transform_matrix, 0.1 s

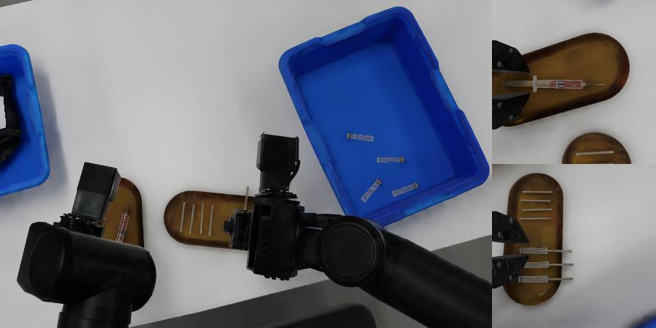R 338 -26 56, 16 11 -98, -34 -93 -16, 15. L 341 196 32, 1 0 -100, -45 -89 -1, 26. Camera 255 -4 1021, 18 -5 -98, -25 -97 0
right matrix: 0.927 -0.340 0.159 0.338 -0.359 -0.926 0.113 -0.026 0.109 -0.162 -0.981 0.056; gripper: 0.015
left matrix: 0.891 -0.453 0.008 0.341 -0.453 -0.891 0.004 0.196 0.005 -0.007 -1.000 0.032; gripper: 0.026

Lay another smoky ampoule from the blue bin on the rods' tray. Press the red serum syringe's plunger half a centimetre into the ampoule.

right matrix: 0.849 -0.505 0.157 0.352 -0.523 -0.846 0.105 -0.050 0.080 -0.171 -0.982 0.109; gripper: 0.014
left matrix: 0.891 -0.454 0.005 0.338 -0.454 -0.891 0.002 0.197 0.004 -0.004 -1.000 0.023; gripper: 0.027
